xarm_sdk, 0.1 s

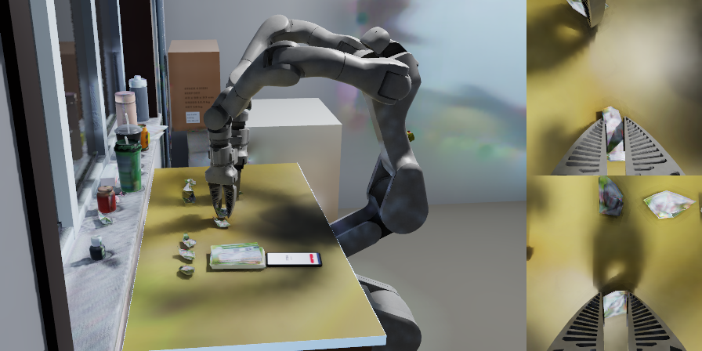R 440 -196 27, 5 1 -100, 13 -99 0, 39. L 485 -10 27, -3 -5 -100, -90 43 0, 28. Camera 531 1788 811, -9 -93 -34, -100 10 0
right.set_servo_cartesian([439.8, -195.9, 27.2, -179.8, -2.9, 7.3])
right.set_gripper_position(275)
left.set_servo_cartesian([484.6, -9.8, 26.8, 179.8, -3.0, -115.6])
left.set_gripper_position(195)

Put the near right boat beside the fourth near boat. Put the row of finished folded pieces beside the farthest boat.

right.set_servo_cartesian([440.7, -196.4, 63.9, -179.8, -3.1, 7.5])
right.set_gripper_position(265)
left.set_servo_cartesian([484.2, -10.3, 63.5, 179.8, -3.2, -115.2])
left.set_gripper_position(191)
